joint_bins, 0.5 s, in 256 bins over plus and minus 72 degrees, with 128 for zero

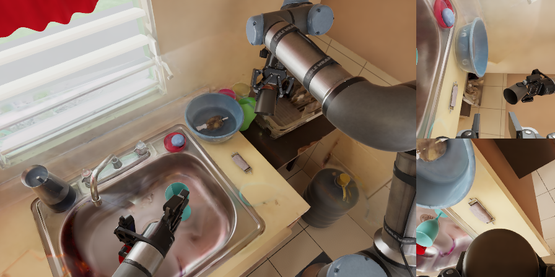R joints -107 -119 -68 -109 111 12, 539 -512 364, -30 46 -84, -59 -78 -21, 67. L joints -99 -112 -143 53 42 -73, 403 -93 352, 49 -84 -25, 12 -22 97, 34. Camera 128 18 1050, 47 -33 -82, -57 -82 0

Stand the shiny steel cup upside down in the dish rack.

118 118 130 164 118 102 78 146 161 125 51 137 175 100
